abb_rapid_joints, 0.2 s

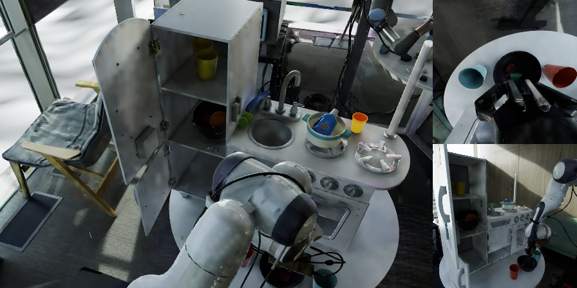R joints -26 35 3 -133 -3 171 -19, 467 -189 -328, 2 -1 -100, 4 100 -1, 25. Camera -215 -183 853, 68 26 -69, 36 -93 0
MoveAbsJ [-26.1,35.2,2.9,-132.9,-3.4,171.3,-19.3], vmax, fine, tool0;
g_MoveTo 25.5;

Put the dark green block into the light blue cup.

MoveAbsJ [-35.3,36.5,4.6,-125.0,-3.4,164.0,-27.4], vmax, fine, tool0;
g_MoveTo 0.2;
